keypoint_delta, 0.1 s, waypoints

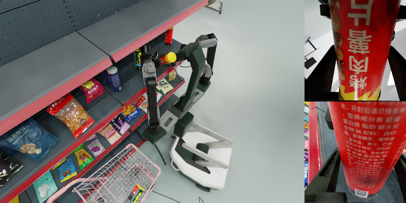R 85 835 949, -92 -4 -40, -28 -63 72, 65. L 99 798 923, 82 37 44, -15 -60 79, 65. Camera 985, 0 82 57, 100 0 0

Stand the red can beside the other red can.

R501501501489475527511524471 L500500500495485521504516476
